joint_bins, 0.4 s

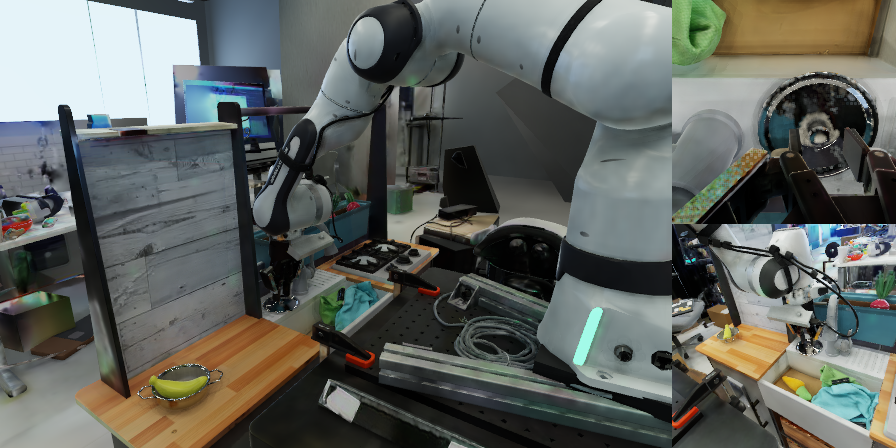R joints -10 66 1 -85 2 157 -14, 680 -114 32, 9 0 -100, -4 100 0, 33. Camera 4 569 509, 57 -77 -29, -81 -59 0

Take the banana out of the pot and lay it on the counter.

124 92 129 68 129 151 124 101
